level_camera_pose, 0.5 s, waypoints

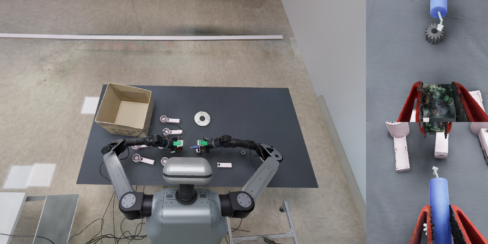R 132 1117 274, -71 70 1, 2 1 100, 19. L 4 1131 278, 71 71 0, 0 0 -100, 26. Camera 1246, 1 92 39, 100 -2 0
R533779319429570501502501600019 L501783319571571500500500400026

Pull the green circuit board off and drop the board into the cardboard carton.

R542784317431566531550511586000 L477757332573568507508501400000
